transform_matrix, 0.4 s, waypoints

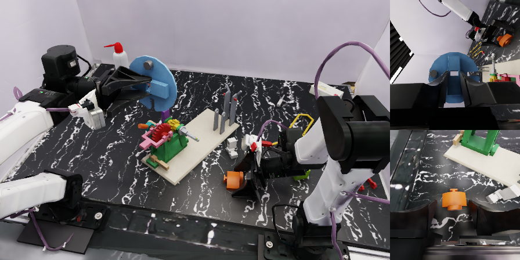R 184 -123 19, -1 93 -37, 100 2 1, 88. L 187 120 312, 3 -100 -2, -14 1 -99, 32. Camera -351 -97 716, 71 13 -69, 18 -98 0
right matrix: -0.013 1.000 -0.013 0.184 0.367 0.017 0.930 -0.123 0.930 0.007 -0.367 0.019; gripper: 0.088
left matrix: -0.989 -0.143 0.031 0.187 -0.033 0.011 -0.999 0.120 0.142 -0.990 -0.015 0.312; gripper: 0.032

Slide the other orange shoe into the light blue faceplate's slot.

right matrix: -0.023 0.997 -0.067 0.187 0.381 0.071 0.922 -0.113 0.924 -0.004 -0.381 0.017; gripper: 0.089
left matrix: -0.989 -0.142 0.031 0.187 -0.032 0.009 -0.999 0.120 0.142 -0.990 -0.014 0.312; gripper: 0.000
